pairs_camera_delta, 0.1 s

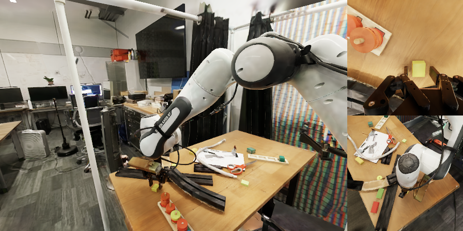R -85 334 719, 4 97 23, -90 -7 43, 47. Camera 518, -3 -97 -24

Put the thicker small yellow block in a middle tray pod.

position x=+1 y=+2 z=+0 rotation rx=+0.4 ry=+0.0 rz=+0.2 grip=-1
